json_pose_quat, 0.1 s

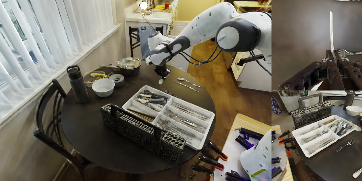R 639 -250 101, -18 -24 -95, -98 -2 19, 6. Camera 221 557 731, 50 -58 -64, -77 -64 -1
{"arm": {"position": [0.639, -0.250, 0.101], "rotation": [0.151, 0.715, -0.683, 0.021], "gripper": 0.006}}

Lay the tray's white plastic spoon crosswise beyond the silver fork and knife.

{"arm": {"position": [0.663, -0.287, 0.093], "rotation": [0.130, 0.718, -0.683, 0.030], "gripper": 0.000}}
